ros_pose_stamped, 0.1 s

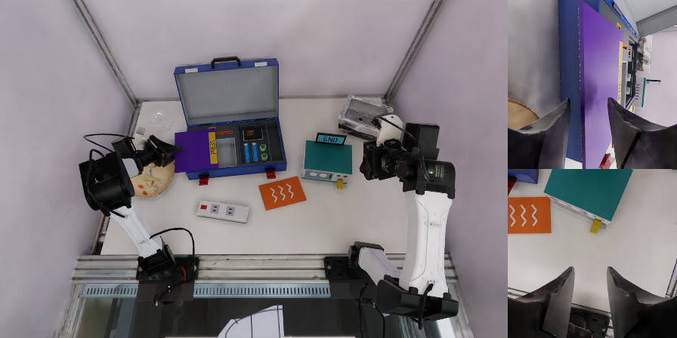R 219 -304 286, 68 18 -71, 26 -97 0, 32. L 424 323 63, 72 -60 -35, 6 -44 90, 37. Camera -179 -3 962, 50 3 -86, 0 -100 -3
right_pose: {position: {x: 0.2188, y: -0.3040, z: 0.2858}, orientation: {x: -0.916, y: -0.119, z: -0.379, w: 0.050}}
right_gripper: {position: 0.0321}
left_pose: {position: {x: 0.4243, y: 0.3230, z: 0.0631}, orientation: {x: 0.788, y: 0.231, z: 0.315, w: 0.475}}
left_gripper: {position: 0.0367}

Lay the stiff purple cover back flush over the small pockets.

right_gripper: {position: 0.0333}
left_pose: {position: {x: 0.4321, y: 0.3189, z: 0.0620}, orientation: {x: 0.790, y: 0.231, z: 0.318, w: 0.470}}
left_gripper: {position: 0.0355}
